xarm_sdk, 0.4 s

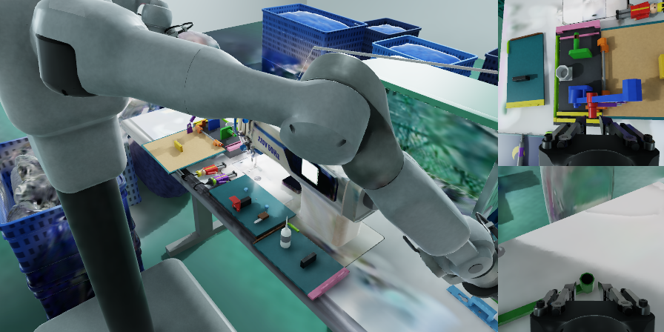R 585 -742 40, 61 -35 -71, -51 -86 -2, 35. L 454 331 149, 24 -24 -94, -97 1 -25, 21. Camera -124 -763 711, 50 65 -58, 80 -61 0
right.set_servo_cartesian([585.1, -742.0, 40.1, -178.7, -44.5, -31.7])
right.set_gripper_position(331)
left.set_servo_cartesian([454.4, 331.3, 148.5, -164.9, -13.2, -93.9])
left.set_gripper_position(204)

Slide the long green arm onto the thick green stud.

right.set_servo_cartesian([593.5, -746.8, 29.5, -179.1, -44.5, -31.4])
right.set_gripper_position(323)
left.set_servo_cartesian([454.4, 331.4, 148.6, -165.0, -13.2, -94.0])
left.set_gripper_position(200)
